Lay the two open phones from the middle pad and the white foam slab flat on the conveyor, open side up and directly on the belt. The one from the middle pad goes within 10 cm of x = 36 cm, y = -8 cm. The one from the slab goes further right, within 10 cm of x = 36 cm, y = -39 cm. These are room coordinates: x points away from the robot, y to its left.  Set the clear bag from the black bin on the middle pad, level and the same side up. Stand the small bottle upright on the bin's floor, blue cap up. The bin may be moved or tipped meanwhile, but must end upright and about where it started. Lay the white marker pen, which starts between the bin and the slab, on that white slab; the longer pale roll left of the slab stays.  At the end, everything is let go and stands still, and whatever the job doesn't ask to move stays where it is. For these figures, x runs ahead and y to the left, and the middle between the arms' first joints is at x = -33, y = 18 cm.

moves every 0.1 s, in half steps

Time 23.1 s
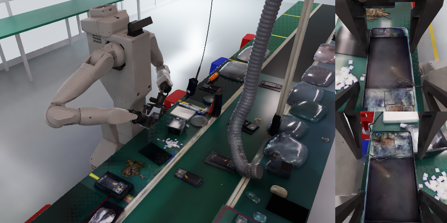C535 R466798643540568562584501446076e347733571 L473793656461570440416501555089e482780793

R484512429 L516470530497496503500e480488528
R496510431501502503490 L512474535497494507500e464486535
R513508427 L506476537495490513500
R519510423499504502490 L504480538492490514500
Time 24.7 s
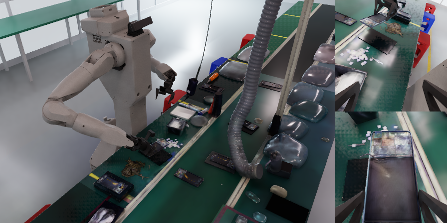C535 R475808588553568551566504425076e347725567 L489781684471545416405478521090e442761818

R508514428498522499490 L524500531498482510500
R503518430499522502490 L526504530500482511500
R505518424499526502490 L528504531503482510500
R507516425500526500490 L531504530503482510500e447500481
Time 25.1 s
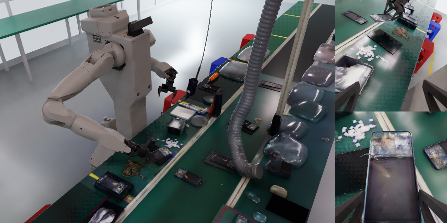C535 R477811573560569541553503416076e347726567 L494780690479543412404473510090e433759818

R506518427500526500490e496518509 L531508530505480509500e446506474
R504520426500528500490e497522512 L532508528504480510500
R503522434502528501490 L530506527505482509500
R500526437501526503490 L534508529506482507500
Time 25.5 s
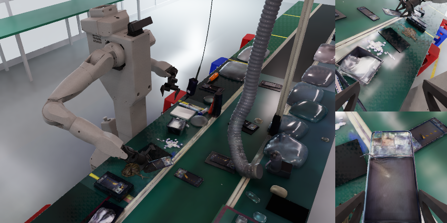C535 R478814558566569528537502407076e347728568 L501781695488545412405468497090e426760814

R502524432499528502490 L534510527508482507500e465512470
R507514425498528499490 L532510526507482509500e463516463
R504514426500526500490 L536510523506480507500
R504518426500528500490 L538510522507482505500
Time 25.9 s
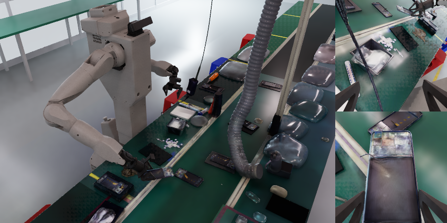C535 R478818544569570515519502402076e348732570 L507783700496550413409463483090e420762809

R508516428501528498490 L538512522508482506500
R511512427501526498490 L539514520508484507500
R511512425498528499490 L539518516510484508500
R512510423498528499490 L539520516510484506500e503526471
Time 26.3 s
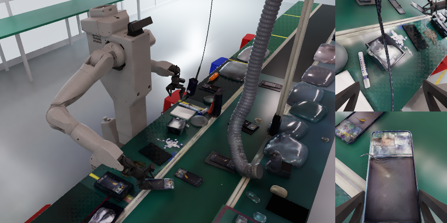C535 R479822530571571501501501400076e350738572 L514786705503556417413460470090e421764806

R511512427499528497490 L539520511510486506460e506528470
R510512424499528497490e524546516 L538526507510486506460
R509512426499528497490 L539526505510486506460
R510514428501526498490 L534528501512490507478
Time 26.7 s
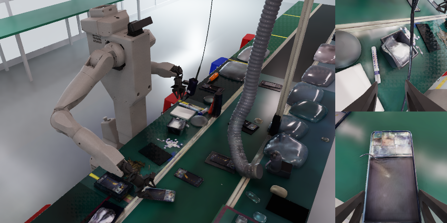C535 R480825515570570487482501402076e355746574 L522791707509562422419459458036e424768803

R509516430500526500490 L530532495512492507494
R511510425498528499490 L526536495514496508500
R511510425499528497490 L530552495520498508500e628458594
R513514425499528497490 L531564489523498512500e649458585
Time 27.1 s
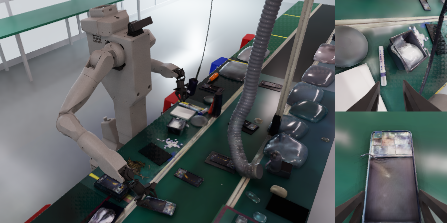C535 R480829501566570474464499407076e361752576 L526797705509567427423458452033e437765813

R510508454501518498490 L522550489518500509500e626462567
R509506482501506498490 L525546486519500508500e620472549
R507512499 L524544484517502507500e616480534
R504506491498502499515 L524542479515504506500e607488518
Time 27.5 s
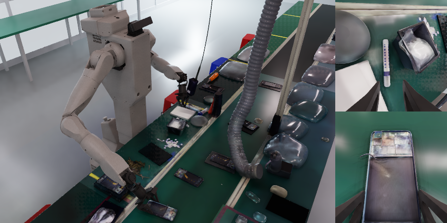C535 R482832498566570472459501409076e365756576 L527806701503575434426457448033e455760820

R501500492500502500515 L525534480514504503500
R500498496500502500514 L524530479512504503500
R497500497 L520530478509504504500e579496498
R497476503499498502500 L521532481509504504500e581492497
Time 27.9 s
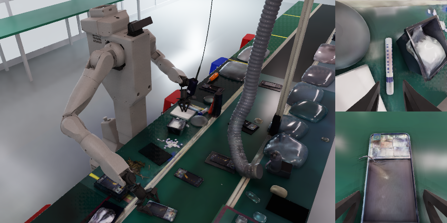C535 R482831497565570471459500409090e365755576 L529814697498580440427458446033e470760820

R495450507501496503500 L529530482511502500500
R494436519502490505500 L527522483509502499500
R485444520501488509500 L518514483506500502500e561490495
R484458524501488509500 L511510489e559478503
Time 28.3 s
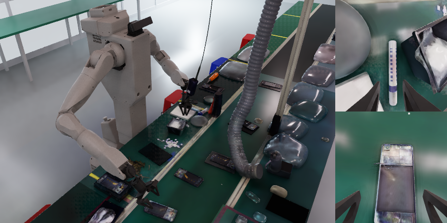C535 R482820500565572475465499406090e361749573 L530819693495583444428458445033e480760818

R488470525503488508500e479476493 L520508499505502498500
R490486513502494505500e490490498 L522502500
R493492512500496504500 L512498496e545472507
R492492514502494505500 Le554460516
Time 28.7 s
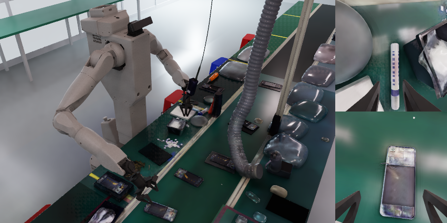C535 R481815503564574480470500405090e358746572 L530821693494583445428458445033e486757819

R491492516502494505500 L508498506
R493488508500496504500 L521494507
R493490508 L511496500e544466509
R494492508501496503500 Le556454512
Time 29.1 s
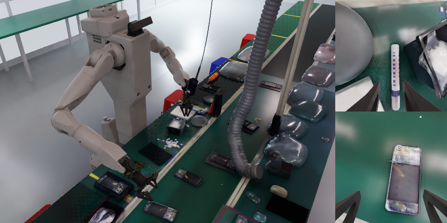C535 R481813506564575482473500404090e357743571 L531820692495583445427459445033e492753821

R494492510503496503500 L504500506
R493492506 L521494507
R497496503 Le535472504
R497502503 L486506498e533472505
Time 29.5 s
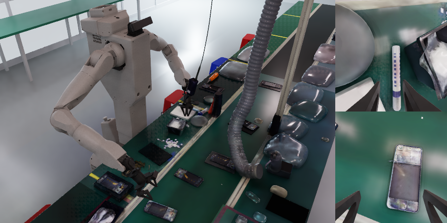C535 R480811506563576483474500403090e356742570 L531820693495583445427459445033e498748822

R495506502 L498502506
R495506502 L515494500
R497504503
L493504501
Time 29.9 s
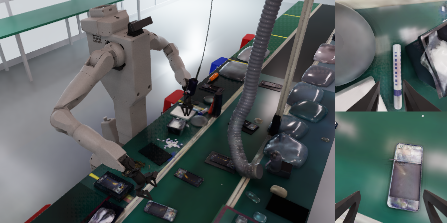C535 R480812507563576484474500403090e356742570 L533820693496584445427461445033e500746822

L497502503
hold
hold
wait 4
L496516479493496495500
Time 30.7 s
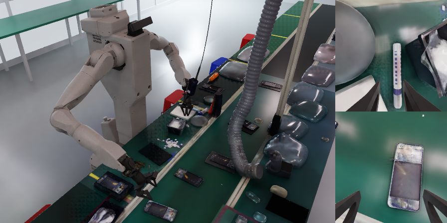C535 R480812507563576484474501403090e356742570 L533820693497583445427461445033e500747822

L493532460487492490500
L488538456486490492500
L484536461487492495500e478538480
L492526473491496496500e491522485
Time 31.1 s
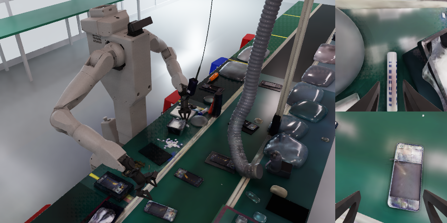C535 R480812507563576484474501403090e356742570 L530827686504579438428460444033e495754819

L502516486
L505514493
L497518492
L492516493500498500486
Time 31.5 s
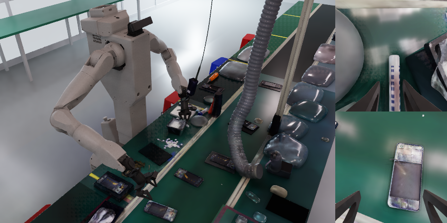C535 R480812507563576484474501403090e356742570 L531830685506578438427461444029e495755818

L493512495500498500486
L493506495497500501483
L500506500500500500490
L501504503500500500492
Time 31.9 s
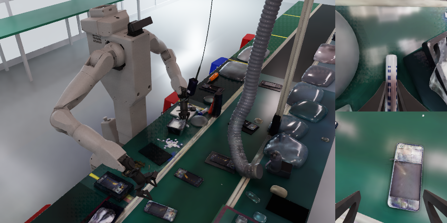C535 R480812507563576484474501403090e356742570 L530830684505577437428460444016e494756817

L499504502500500500493
L501504503500500500493
L507484509
L513464516
